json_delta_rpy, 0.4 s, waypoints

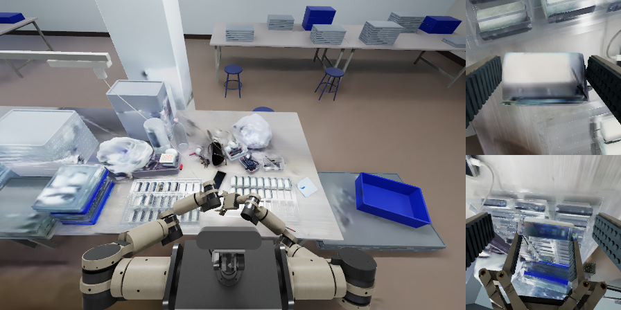R 411 78 141, 26 63 -73, -96 13 -23, 76. L 421 151 123, 17 17 -97, 97 -22 13, 68. Camera -104 0 1184, 65 -1 -76, 0 -100 2

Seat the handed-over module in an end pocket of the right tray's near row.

{"right": {"position": {"x": -3.7, "y": 31.0, "z": -2.0}, "rotation": {"roll": 5.5, "pitch": 4.8, "yaw": -3.7}}, "left": {"rotation": {"roll": 0.0, "pitch": 0.0, "yaw": 0.1}, "grip": 0.75}}
